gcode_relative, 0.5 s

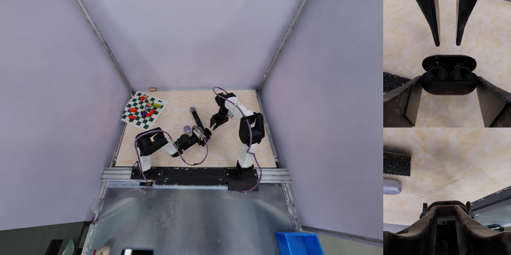R 295 -138 125, -15 19 -97, -80 -60 1, 23. L 254 -86 102, 60 -79 -7, -80 -60 -1, 69. Camera -186 -29 974, 49 4 -87, 1 -100 -4

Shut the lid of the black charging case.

T1 G91 G1 X-1.7 Y2.2 Z-11.5 A1.0 B1.0 C0.0 S22.0
T2 G91 G1 X0.0 Y0.0 Z0.0 A0.0 B0.0 C0.0 S27.4
